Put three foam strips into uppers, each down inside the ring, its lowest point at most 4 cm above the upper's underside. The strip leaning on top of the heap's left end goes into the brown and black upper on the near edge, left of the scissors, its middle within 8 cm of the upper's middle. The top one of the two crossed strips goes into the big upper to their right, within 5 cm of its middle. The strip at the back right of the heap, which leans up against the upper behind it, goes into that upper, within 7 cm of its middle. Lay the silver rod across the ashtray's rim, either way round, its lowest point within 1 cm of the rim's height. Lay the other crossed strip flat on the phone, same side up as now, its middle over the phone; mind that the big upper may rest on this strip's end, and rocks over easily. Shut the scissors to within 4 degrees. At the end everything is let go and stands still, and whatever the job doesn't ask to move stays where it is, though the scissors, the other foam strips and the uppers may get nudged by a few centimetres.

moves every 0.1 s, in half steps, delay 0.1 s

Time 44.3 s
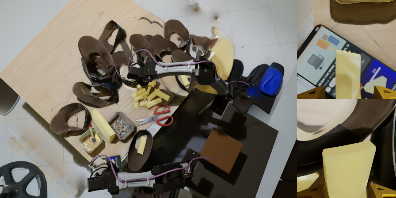C575 R492802365485594530556483581032 L443798244465587534571501570040

R502500500500500500494 L559462547500478492500
R502484498500500500494 L569466548500474490500
R504466498500500500494 L571474546500470488500
R504442496500500502504 L571486546498466484500
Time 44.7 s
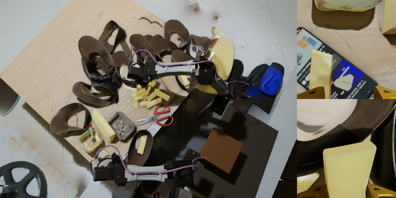C575 R492802365484594530556484581029 L451791253464588531566500575040

R508424496 L571494544498464484500
R506414500500504502500 L571500544498462484500
R502408506502506504500 L571504540498462484500
R488416514502512510500 L571506540498460484523
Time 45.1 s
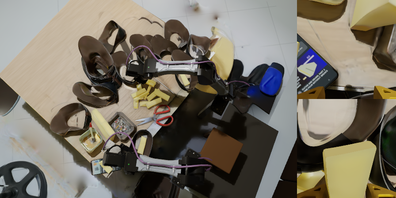C575 R489792366481593531557485581029 L462788263466590526556497583040

R480434522504518514500 L569508540496460486523
R469466531504524518500 L571510540496460486512
R459496537504526518500 L569510538496460486500
R455528541504528516500 L567510535494458486500
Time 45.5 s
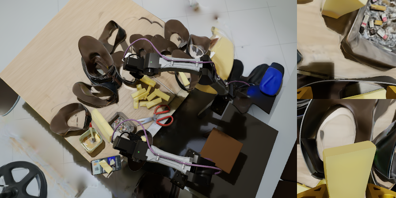C575 R483777368470589534563491577029 L474788273469592522544494590062

R447536543504528520500 L567510535494456486500
R447532541504526522500 L569512532494456486500
R445524537505522526500 L569512532494456488500
R451516533505520524500 L567510531492456488500
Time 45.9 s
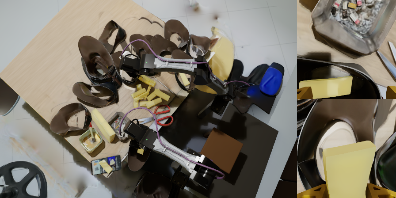C575 R478782371469587539570493571029 L483788282471594517532493594062

R457516529504516522500 L567510531492456488500
R471516525502514514500 L563506533492456488500
R478516520502510510500 L559504535492456490500
R486514516500508506500 L555502541492456490500
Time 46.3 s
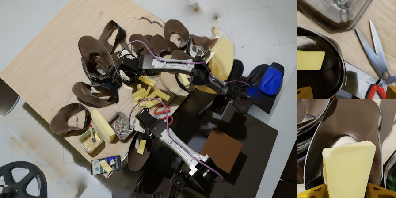C575 R473783374464583542574498567029 L497788292475596512515492598062

R488512514500508506500 L555508541490456490500
R490512514500506504500 L555512541490456490500
R490512514500506504500 L555514539488458490500
R492512512500506504500 L555514539488458490500
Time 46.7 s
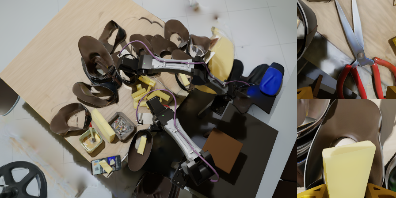C575 R472783375464583543575499566029 L508788301480598508500492600062

R494506508 L555516539488460490500
R496502502 L534514521488468494500
L528522513488470494500
L526528509488474494500
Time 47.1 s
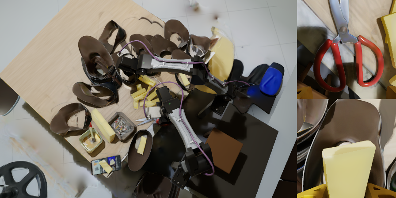C575 R471784376463582544577500564029 L517789309483598505485493599062

R502504498 L526532513488478494500
R502504498 L522536512488484496500
R502504498 L512536506490488496500
R502504498 L504536502492490498500
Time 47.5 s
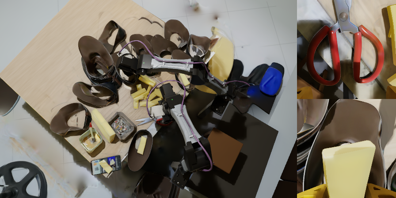C575 R471784376463582544577501564029 L521792311485599501476496597062

R502504498 L502536502494494498500
R502504498 L502534504494496498500
R502504498 L502540502492498498500
R502502498 L502544500492500498500
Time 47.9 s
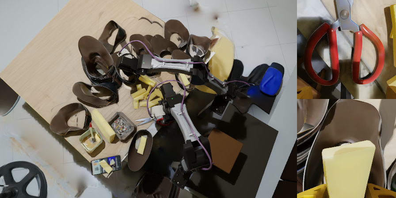C575 R471784376463582544577501564029 L521793312485599500473496596062

R502504500 L502546498492500498500
R502504500 L502544498494500498500
R502504498 L500536498494500498500
R502504498 L500532498494500498500
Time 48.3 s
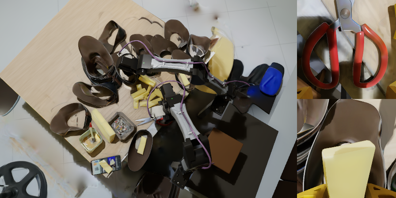C575 R471784376463582544577501564029 L521796312486599500472496596062

L500528498494500498500
R502504500 L500528498492500498500
R502504500 L502528496492500498500
L502528496492500498500
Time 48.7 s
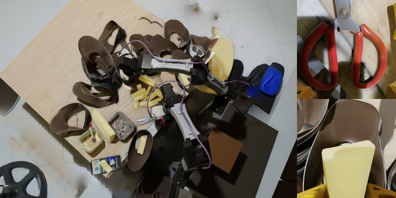C575 R471784376463582544577501564029 L521796312486599500472496596062

L500524496
L500514498
L500506500
hold
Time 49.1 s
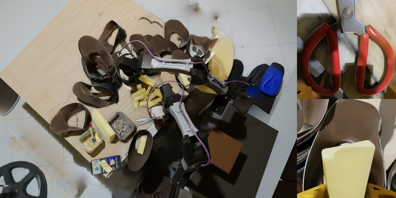C575 R471784376463582544577501564029 L521799312486599497472499596062

hold
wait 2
R496514506 L500514500
R490530514 L502528500500496500500
R482550522 L500542500
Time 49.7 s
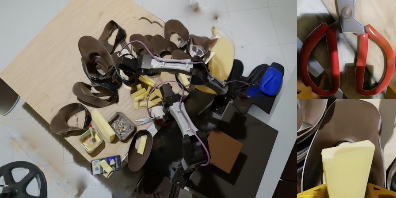C575 R471785376463582544577500564029 L522800312486599497472499596062

R477562533 L500548504500494502500
R475558535 L498544508
R473548533 L496538512
R473532525500498506500 L494528510506498502500
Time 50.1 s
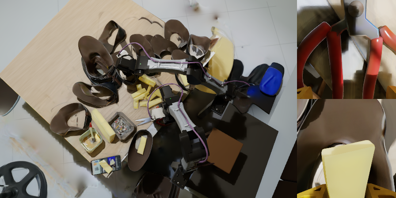C575 R470796380467583545578498562029 L522808311487599494470502595062

R472524519500498508500 L494522510506498502500
R474514513498498508500 L494512508
R476502513498498508500 L494506506
R478490508498498510500 L494502504
